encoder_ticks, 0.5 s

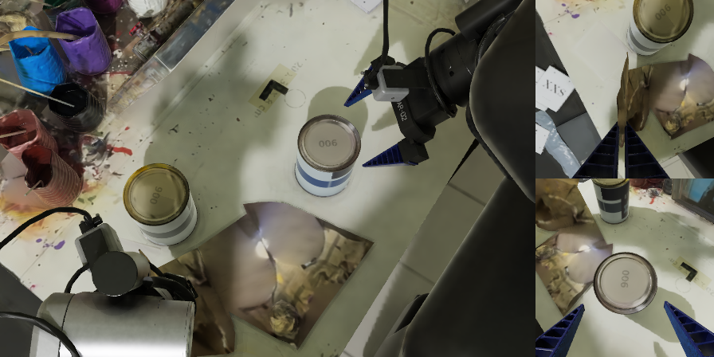R joints 22 -36 -5 -142 -58 68 -121, 262 -179 135, 47 53 -71, 75 -66 0, 103. L joints -31 64 -23 -130 65 90 56, 333 204 175, 25 -18 -95, -41 -91 6, 9. Camera 139 222 937, 22 -30 -93, -81 -59 0
2295,1638,1995,427,1393,2818,675,103,1691,2774,1790,569,2784,3068,2689,9

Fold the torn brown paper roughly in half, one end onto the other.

2295,1638,1995,427,1393,2818,675,103,1676,2786,1785,531,2825,3047,2676,0
